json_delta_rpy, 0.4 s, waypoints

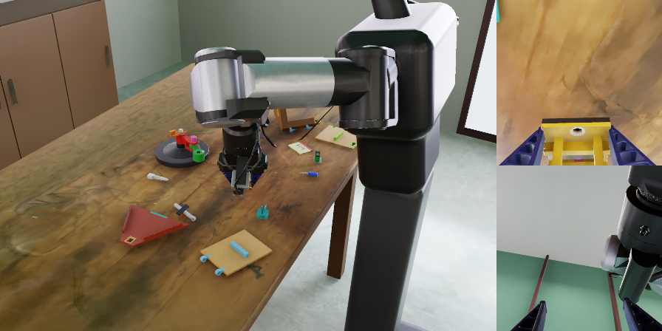R 361 11 246, 11 98 14, -96 14 -23, 57. L 313 125 43, 11 -23 -97, 91 41 1, 48. Camera -241 1130 788, 40 -76 -51, -88 -47 0

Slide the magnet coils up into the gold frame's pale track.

{"right": {"position": {"x": -0.1, "y": 0.1, "z": 0.0}, "rotation": {"roll": -0.1, "pitch": 0.1, "yaw": 0.0}, "grip": 0.55}, "left": {"position": {"x": -0.6, "y": -0.4, "z": -12.6}, "rotation": {"roll": 0.0, "pitch": 0.1, "yaw": 0.0}, "grip": 0.03}}
